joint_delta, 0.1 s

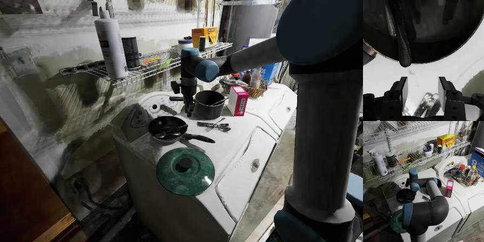R joints -190 -69 96 -116 -91 -76, 615 25 108, 0 -1 -100, 92 -40 0, 34. Camera 84 481 537, 65 -50 -57, -61 -79 1

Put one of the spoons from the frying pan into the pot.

R549504524471510497501
